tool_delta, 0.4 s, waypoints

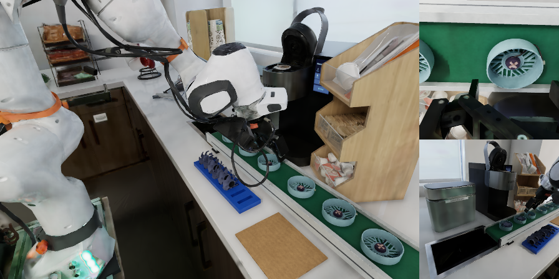R 144 404 620, 34 92 18, -47 0 88, 80. Camera 488, -5 48 88, 100 10 0

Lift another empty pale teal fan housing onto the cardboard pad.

R519501519500505500499
